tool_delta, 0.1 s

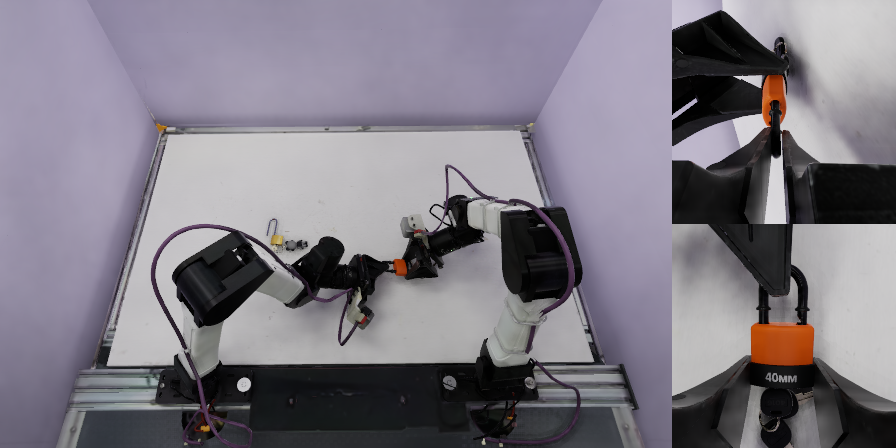R 158 916 425, -83 54 -16, -11 13 99, 46. L 99 899 409, 92 39 6, -37 90 -22, 7. Camera 953, -1 86 51, 100 2 0

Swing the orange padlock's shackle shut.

R522496509500508502455 L503492515501499513493
